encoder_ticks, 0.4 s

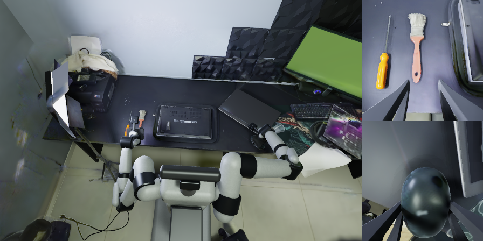R joints -36 70 -49 -87 26 45 -35, 402 -458 35, 12 -4 -99, 60 -79 10, 59. L joints 27 30 28 -145 39 71 3, 406 314 97, 70 0 -72, 1 -100 0, 40. Camera -170 23 1191, 52 2 -85, 6 -100 1
1643,2839,1487,1053,2339,2561,1651,59,2361,2391,2365,396,2490,2853,2079,40

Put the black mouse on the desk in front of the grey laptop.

1648,2836,1483,1042,2347,2564,1663,18,2361,2391,2365,396,2490,2853,2079,41
